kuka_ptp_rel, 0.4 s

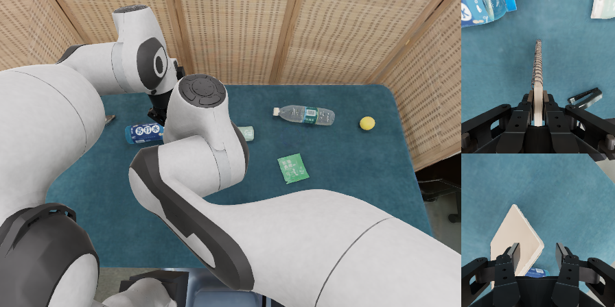R joints 26 -4 18 -132 23 137 128, 365 159 270, -2 31 -95, -58 77 26, 45. L joints -17 8 14 -119 -12 108 -44, 484 179 226, -31 -14 -94, 5 -99 13, 9. Camera 157 8 879, 37 2 -93, 6 -100 0

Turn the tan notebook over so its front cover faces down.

R: PTP_REL {A1 -0.96, A2 -2.78, A3 -0.97, A4 -2.20, A5 -3.96, A6 -1.98, A7 -6.79}
R: GRIP(71.8)
L: PTP_REL {A1 2.20, A2 -6.35, A3 1.97, A4 -9.78, A5 -6.15, A6 1.96, A7 9.88}
L: GRIP(0.0)
